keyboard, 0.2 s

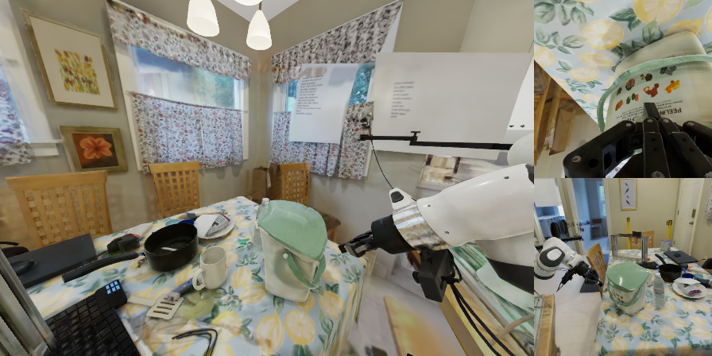R 226 301 371, -40 73 55, -81 0 -59, 0. Camera 483, 1 27 96, 100 -3 0

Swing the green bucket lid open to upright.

> a11 f11 w3 x1
